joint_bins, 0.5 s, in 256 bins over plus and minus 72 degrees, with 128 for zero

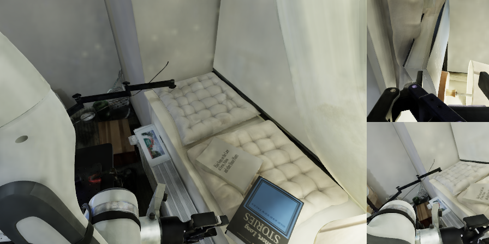R joints -33 13 -3 -150 142 120 -80, 507 -227 139, 97 -5 -26, 26 -2 97, 73. Camera 369 -366 688, 19 69 -70, 96 -26 0

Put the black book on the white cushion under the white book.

125 149 129 134 131 105 120 183
